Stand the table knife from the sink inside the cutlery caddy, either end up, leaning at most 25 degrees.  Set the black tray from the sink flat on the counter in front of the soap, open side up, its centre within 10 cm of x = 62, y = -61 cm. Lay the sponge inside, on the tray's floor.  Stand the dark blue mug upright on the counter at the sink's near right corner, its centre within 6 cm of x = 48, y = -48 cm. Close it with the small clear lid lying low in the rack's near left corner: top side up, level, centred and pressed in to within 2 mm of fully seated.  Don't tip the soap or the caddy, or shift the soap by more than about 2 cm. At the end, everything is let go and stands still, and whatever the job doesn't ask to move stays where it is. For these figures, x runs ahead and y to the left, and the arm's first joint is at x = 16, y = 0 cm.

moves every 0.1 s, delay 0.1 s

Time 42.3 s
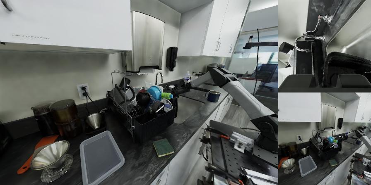C520 R568580441407536511537592514009

R531477523534499482491
R534482523531499481491
R535482523530500480491
R537479524530500479491
R537477523530500479491
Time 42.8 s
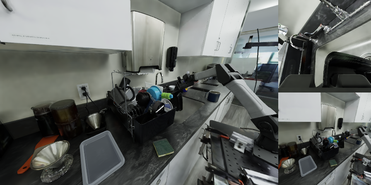C520 R579577447415549519552576539009

R538475523529499479491
R539475522528500479491
R540476522527500478491
R541477521526500478491
R541478520525500478491
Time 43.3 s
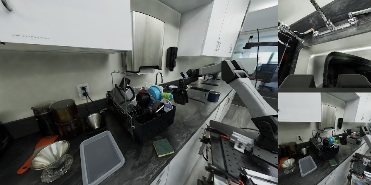C520 R594573454429561534567545559009

R542478520525500478491
R545482519524501478491
R547488518523501478491
R549498515520501478491
R550506513518502478491
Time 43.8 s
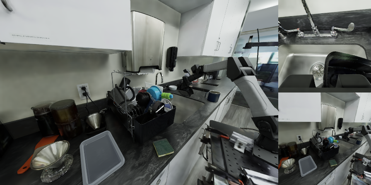C520 R609567463443563552572509568009

R538506507513501483491
R538505506512501483491
R539501509514501483491
R534497507513501485491
R538499506512502484491
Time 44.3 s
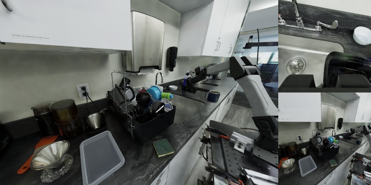C520 R624572469455562564571483568009

R540501508513502484491
R532500505511501486491
R535505504508501488491
R536509506508501489491
R529508504506501491491
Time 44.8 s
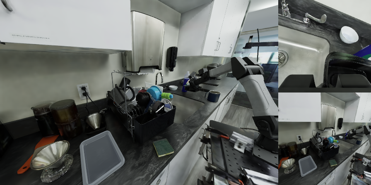C520 R635574473463559572568465564009

R530521502502501493491
R530532503499501495491
R522533501498500496491
R522538502496500498491
R519531505
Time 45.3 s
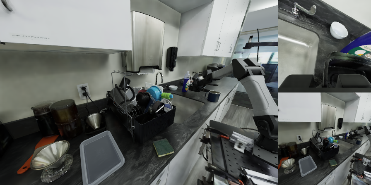C520 R648577477469556577566455560009

R517524508
R512515506
R510511506
R508509507
R509510508
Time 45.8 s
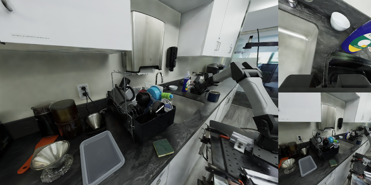C520 R655585478469557576566456561009

R509512506
R509512504
R507512504
R506511504
R506511504
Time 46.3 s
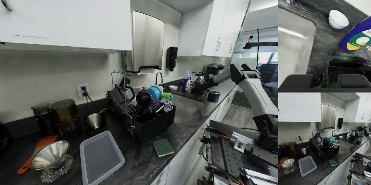C520 R658587480468557576566455561009

R505510503
R504508502
R502507502
R501506502
R500506502
